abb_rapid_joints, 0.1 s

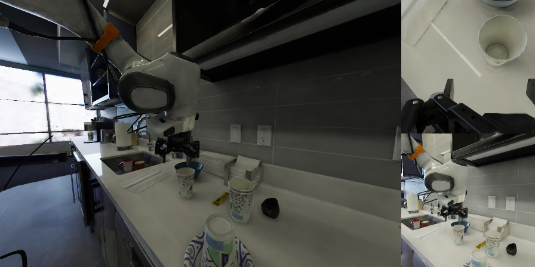R joints 16 -22 -24 -147 29 137 107, 471 17 184, 26 45 -86, 74 -66 -12, 88. Camera 186 -359 340, 74 67 -10, 67 -74 0
MoveAbsJ [15.5,-21.7,-23.6,-147.3,29.3,136.7,107.0], vmax, fine, tool0;
g_MoveTo 88.2;

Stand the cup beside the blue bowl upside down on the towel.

MoveAbsJ [25.8,-16.2,-34.3,-150.6,57.0,144.3,80.7], vmax, fine, tool0;
